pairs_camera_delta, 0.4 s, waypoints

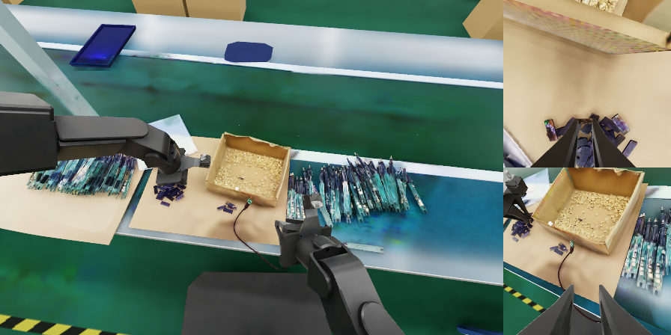R 71 125 492, -37 -24 90, 93 -6 36, 26. L -199 38 652, 10 50 86, 6 86 -50, 13. Base. Camera 620, 0 -49 -87

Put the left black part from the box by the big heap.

R: position x=+0 y=+0 z=+0 grip=+1 | L: position x=+0 y=+4 z=+8 grip=-3 | base forward=+0 left=+0 turn_left=+0.0
